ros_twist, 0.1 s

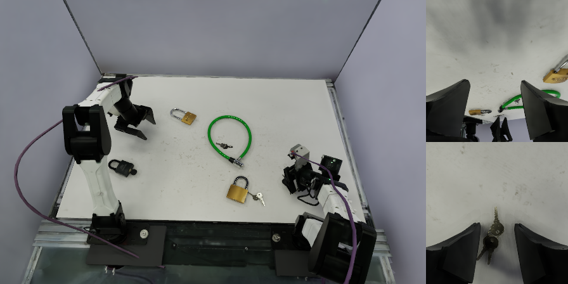R 222 -294 30, 62 43 -66, 57 -82 0, 46. L 395 267 70, 3 -15 -99, 93 -35 8, 73. Camera -188 -23 925, 53 2 -85, 3 -100 -1

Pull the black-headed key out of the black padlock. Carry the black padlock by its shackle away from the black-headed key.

right_twist: {linear: {x: -0.004, y: -0.008, z: 0.126}, angular: {x: -0.01, y: -0.04, z: 0.01}}
right_gripper: {position: 0.046}
left_twist: {linear: {x: -0.102, y: 0.088, z: 0.000}, angular: {x: 0.01, y: 0.10, z: 0.03}}
left_gripper: {position: 0.077}
